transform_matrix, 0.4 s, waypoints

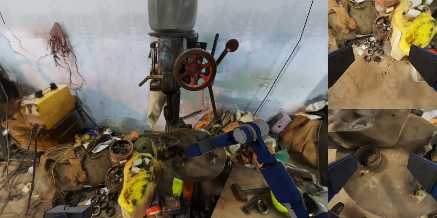R 662 -138 75, 61 29 -74, 44 -90 1, 82. L 561 389 -187, 73 1 -69, 1 -100 -1, 86. Base. Camera 110 0 583, 88 0 -47, 0 -100 0
right matrix: 0.662 0.438 0.608 0.662 0.332 -0.899 0.287 -0.138 0.672 0.012 -0.740 0.075; gripper: 0.082
left matrix: 0.688 0.011 0.725 0.561 0.001 -1.000 0.014 0.389 0.725 -0.008 -0.688 -0.187; gripper: 0.086
base: 0.000 0.000 0.000

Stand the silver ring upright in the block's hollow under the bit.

right matrix: 0.697 0.426 0.577 0.655 0.333 -0.905 0.266 -0.105 0.636 0.007 -0.772 0.058; gripper: 0.080
left matrix: 0.688 0.011 0.726 0.561 0.001 -1.000 0.014 0.390 0.726 -0.009 -0.688 -0.187
